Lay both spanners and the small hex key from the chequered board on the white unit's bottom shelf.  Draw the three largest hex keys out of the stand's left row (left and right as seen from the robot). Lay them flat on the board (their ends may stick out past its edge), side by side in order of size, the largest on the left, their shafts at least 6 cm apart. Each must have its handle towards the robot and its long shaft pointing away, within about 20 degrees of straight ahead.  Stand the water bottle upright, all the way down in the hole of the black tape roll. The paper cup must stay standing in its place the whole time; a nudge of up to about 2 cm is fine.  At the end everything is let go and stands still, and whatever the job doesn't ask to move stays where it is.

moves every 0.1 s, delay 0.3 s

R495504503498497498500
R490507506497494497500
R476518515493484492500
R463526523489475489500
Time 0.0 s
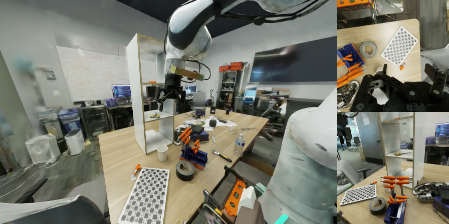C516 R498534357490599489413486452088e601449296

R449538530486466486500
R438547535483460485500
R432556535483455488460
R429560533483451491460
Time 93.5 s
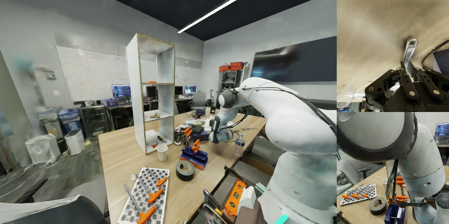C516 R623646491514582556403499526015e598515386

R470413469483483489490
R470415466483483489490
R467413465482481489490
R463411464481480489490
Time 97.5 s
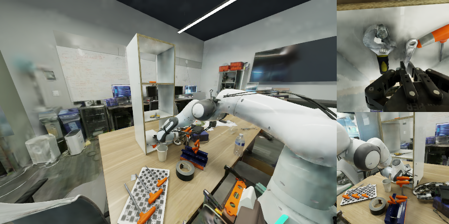C516 R465641478455576546419485444015e553536375

R496498519506500501490
R498498517506500501490
R499498514505500501490
R500497512505501501490
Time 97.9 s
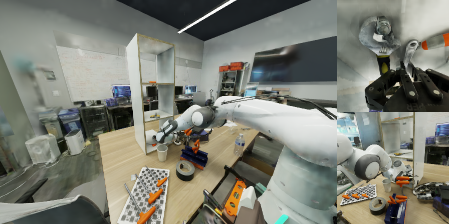C516 R463643482454575547419486443015e553545373

R500497511504501501490
R500496510504501501490
R501496509504501500490
R501496508504500500490
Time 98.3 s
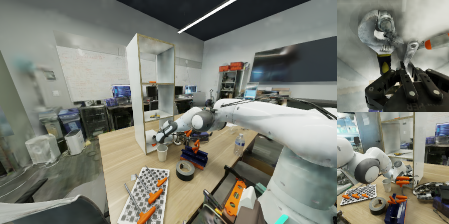C516 R463644484454575548419487443015e553549372

R501495507503500500490
R500495506
R500495505
R500495503
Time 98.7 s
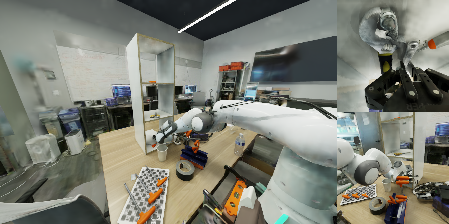C516 R463644485454574549419488443015e553551371

R499495502
R499496500
R500498500
hold
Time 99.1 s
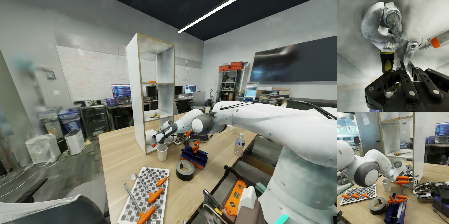C516 R463643486454573551419489443015e553553371

hold
R501499499500500500514
R501499499500500500513
R501499499500500500513
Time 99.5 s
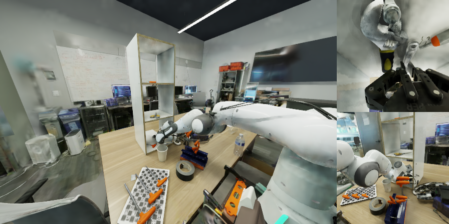C516 R463643486454573551419489443015e553553371

R501499499500500500506
R503496495
R506492491
R510486484498501500500
